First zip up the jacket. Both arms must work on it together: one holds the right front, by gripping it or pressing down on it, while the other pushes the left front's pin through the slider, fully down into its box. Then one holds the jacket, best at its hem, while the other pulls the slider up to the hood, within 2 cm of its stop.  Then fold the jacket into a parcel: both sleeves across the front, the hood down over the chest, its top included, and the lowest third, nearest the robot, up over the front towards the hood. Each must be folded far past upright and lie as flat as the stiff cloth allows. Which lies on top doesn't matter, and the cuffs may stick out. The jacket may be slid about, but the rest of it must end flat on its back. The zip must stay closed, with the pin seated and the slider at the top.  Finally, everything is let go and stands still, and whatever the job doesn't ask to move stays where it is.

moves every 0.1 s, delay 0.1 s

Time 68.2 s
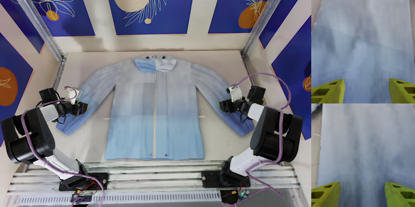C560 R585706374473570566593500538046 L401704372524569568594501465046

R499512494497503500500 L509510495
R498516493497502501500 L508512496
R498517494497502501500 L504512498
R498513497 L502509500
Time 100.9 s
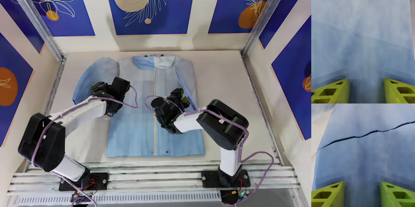C560 R537683373558506581448426543034 L430676373441545567528589465034

R499498498 L502501501
R499498498 L502501501
R500499498 L502501501
R500499498 L502501501
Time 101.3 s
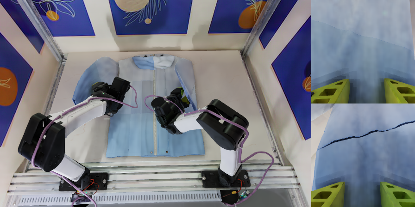C560 R537683374558505581448425542034 L430676373440545567528590465034

R500499498 L502501501
L502501500
L502502500
L502502500
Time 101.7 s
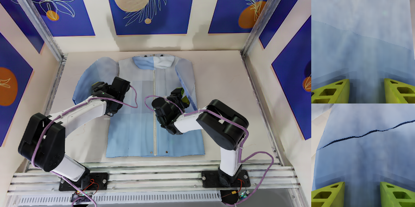C560 R537683373558505581449425541034 L430676373440544567528590465034

R501499499500501500514 L502501500
R501499499500501500510 L502502500
R501499499500501500507 L501501500
hold
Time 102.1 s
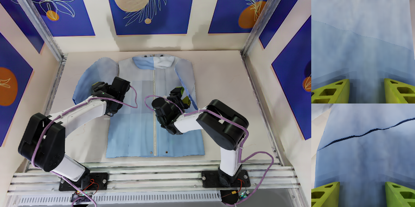C560 R537683373558505581450424541045 L430676373441545567527589464034

hold
hold
R487498492500495499500
R474497484500490500500
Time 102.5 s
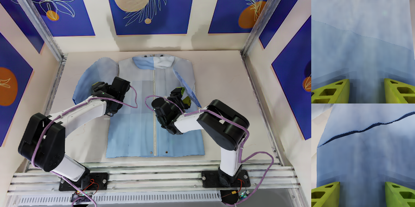C560 R537683373559505581449425542044 L430676373441545567527589464034

R464496475500486500500
R462495472500484500500
R466497471500484500500
R469499472500485499500
